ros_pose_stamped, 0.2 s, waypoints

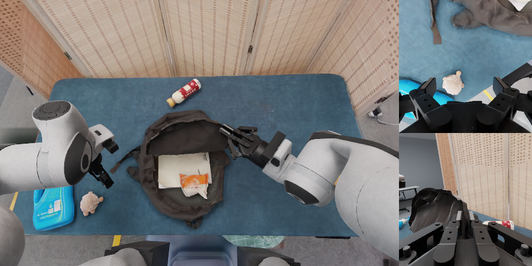R 434 -71 234, 57 82 -4, 81 -58 -12, 10. L 285 336 165, -22 9 -97, -60 -80 6, 85. Camera 149 -22 856, 40 5 -91, 5 -100 -4
right_pose: {position: {x: 0.4339, y: -0.0707, z: 0.2336}, orientation: {x: -0.659, y: -0.294, z: -0.595, w: 0.355}}
right_gripper: {position: 0.0095}
left_pose: {position: {x: 0.2851, y: 0.3364, z: 0.1647}, orientation: {x: -0.942, y: 0.315, z: 0.118, w: 0.010}}
left_gripper: {position: 0.0849}

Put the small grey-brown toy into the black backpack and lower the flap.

right_pose: {position: {x: 0.4338, y: -0.0710, z: 0.2335}, orientation: {x: -0.659, y: -0.294, z: -0.595, w: 0.355}}
right_gripper: {position: 0.0001}
left_pose: {position: {x: 0.2770, y: 0.3804, z: 0.1417}, orientation: {x: -0.963, y: 0.243, z: 0.119, w: 0.002}}
left_gripper: {position: 0.0850}
